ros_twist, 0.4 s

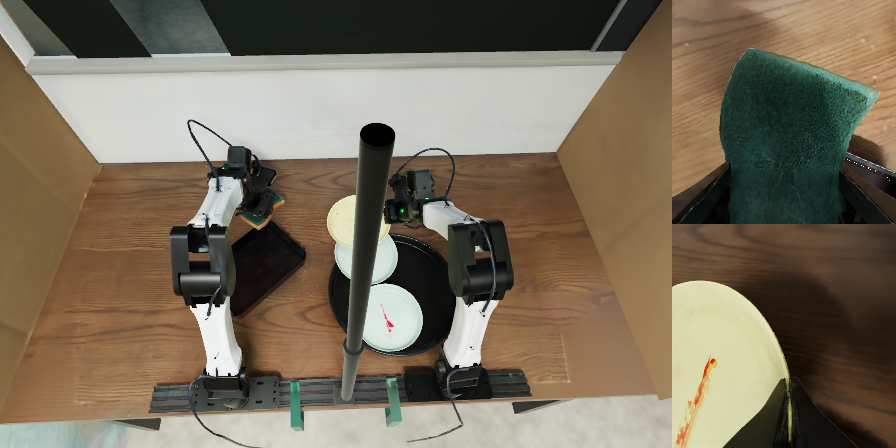R 471 -153 89, 52 34 -78, 24 -94 -25, 4. L 468 206 130, 35 -17 -92, -41 -91 2, 53. Camera -156 33 998, 54 -3 -84, -4 -100 1

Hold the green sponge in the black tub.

right_twist: {linear: {x: 0.134, y: 0.205, z: -0.087}, angular: {x: -0.01, y: 0.00, z: -0.04}}
right_gripper: {position: 0.000}
left_twist: {linear: {x: 0.000, y: 0.001, z: -0.001}, angular: {x: 0.00, y: 0.00, z: 0.00}}
left_gripper: {position: 0.040}
